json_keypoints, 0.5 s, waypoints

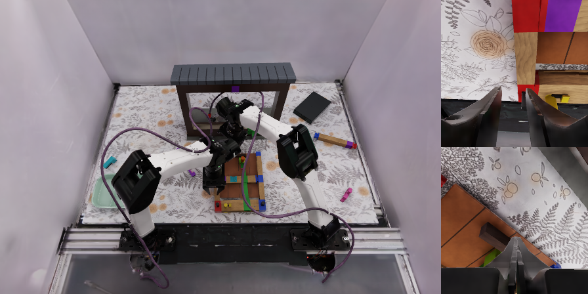R 366 -18 43, 13 16 -98, 72 -69 -2, 0. L 168 70 60, 3 4 -100, 0 -100 -4, 26. Camera -179 23 949, 51 2 -86, 0 -100 -2
{"right": {"points": [350.2, -37.1, 160.4, 358.5, -11.1, 43.1, 373.0, -24.8, 42.7]}, "left": {"points": [164.6, 65.2, 179.4, 168.0, 46.7, 58.6, 168.2, 93.1, 60.4]}}

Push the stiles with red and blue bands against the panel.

{"right": {"points": [349.9, -37.0, 160.3, 358.5, -11.0, 43.1, 373.0, -24.8, 42.8]}, "left": {"points": [169.1, 58.6, 185.3, 179.4, 37.8, 65.4, 177.6, 83.5, 66.0]}}
